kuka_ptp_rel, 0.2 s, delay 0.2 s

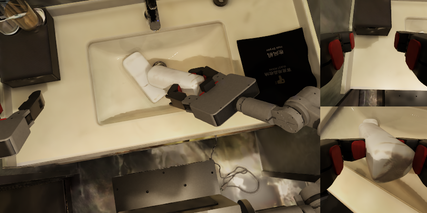R joints 55 70 114 108 -24 12 -2, 471 -108 508, 48 43 -77, 47 -86 -18, 30. L joints 89 -108 -53 -100 -37 -64 -139, 463 400 650, 58 -1 -81, -1 -100 0, 106. Camera 214 7 1536, 18 -3 -98, -17 -99 0

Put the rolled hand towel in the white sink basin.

R: PTP_REL {A1 -5.24, A2 0.57, A3 -2.96, A4 0.01, A5 -1.35, A6 -7.06, A7 -0.35}
R: GRIP(20.7)
